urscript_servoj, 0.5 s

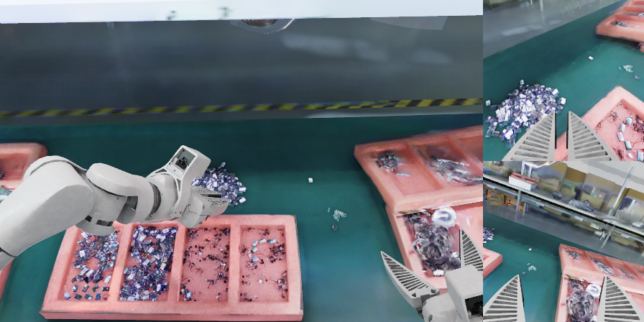R joints -156 6 5 -167 -21 -23 17, 360 -258 164, 93 0 -37, 12 -94 31, 119. L joints 55 61 36 -126 -78 60 14, 537 85 71, 50 -45 -74, -67 -74 0, 16. Camera 10 46 796, 66 -1 -75, -3 -100 -1
servoj([-2.7270, 0.1085, 0.0856, -2.9234, -0.3641, -0.4033, 0.2924]) # right
rq_move(3) # right
servoj([0.9570, 1.0586, 0.6229, -2.1984, -1.3630, 1.0385, 0.2492]) # left
rq_move(220) # left

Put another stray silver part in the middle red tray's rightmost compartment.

servoj([0.9442, 0.9642, 0.6069, -2.0555, -1.4015, 1.0128, 0.4033]) # left
rq_move(217) # left
